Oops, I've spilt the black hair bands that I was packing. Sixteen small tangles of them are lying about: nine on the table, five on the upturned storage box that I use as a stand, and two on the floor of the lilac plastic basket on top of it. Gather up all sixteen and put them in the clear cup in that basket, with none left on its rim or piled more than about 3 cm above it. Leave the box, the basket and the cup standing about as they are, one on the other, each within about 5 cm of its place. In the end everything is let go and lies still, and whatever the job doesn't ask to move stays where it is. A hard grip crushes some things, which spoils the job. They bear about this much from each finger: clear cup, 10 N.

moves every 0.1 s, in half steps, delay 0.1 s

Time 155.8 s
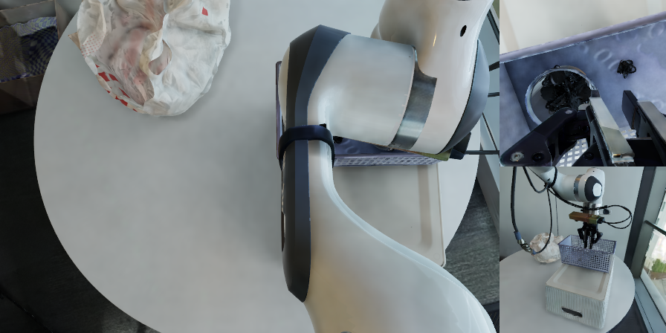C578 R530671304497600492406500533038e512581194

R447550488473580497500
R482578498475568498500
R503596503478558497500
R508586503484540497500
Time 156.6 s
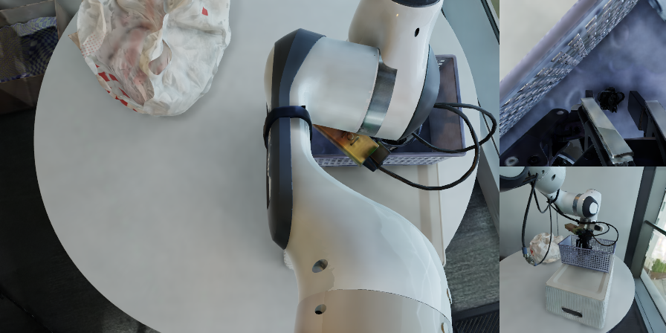C578 R525690303490598481427507568040e511589203

R495496490499506497500
R495496490499506497500
R495496490499506497500
R495496490499506497500
R495496490497506497500
R496496488499504497500
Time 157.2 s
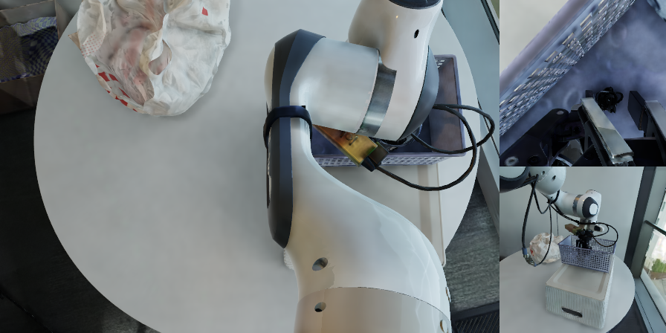C578 R525691303490598481428507569040e510589203

R495496490
R497496490
R499496491
R500496494
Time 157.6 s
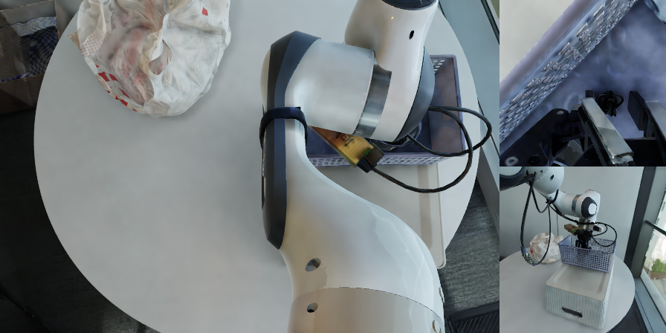C578 R524691302491598480429508570040e510589203

R501496498
hold
hold
hold
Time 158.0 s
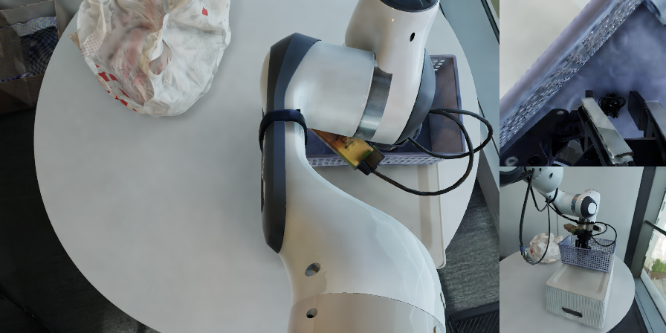C578 R524690302491598480429508570040e509588202

hold
hold
R499502502500500500460
R499502502500500500460
R499502502500500500463
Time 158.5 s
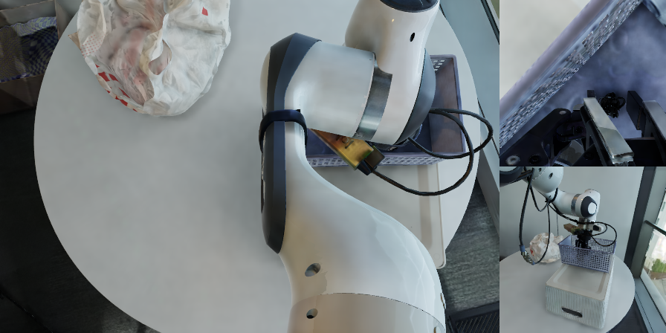C578 R524690302491598480429508570027e509588202

R499502502500500500473
R499502502500500500483
R502504501498500499487
R502504501498500499487
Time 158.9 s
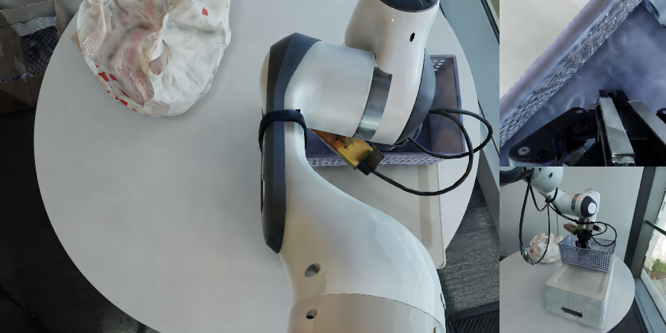C578 R524690302491598481429507570013e509588202

R501502503498500499487
hold
hold
hold
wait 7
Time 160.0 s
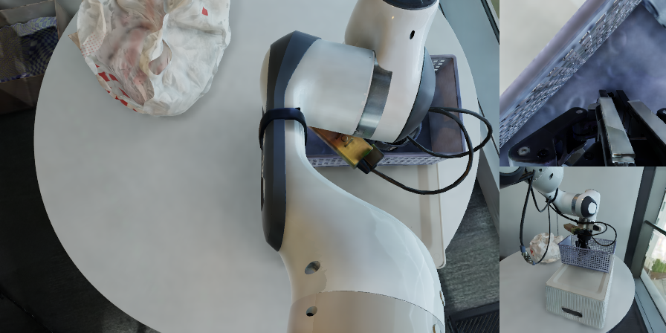C578 R524690302491597480429508570013e510589202

hold
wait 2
R502486505
R504470508
R506438506505500498490
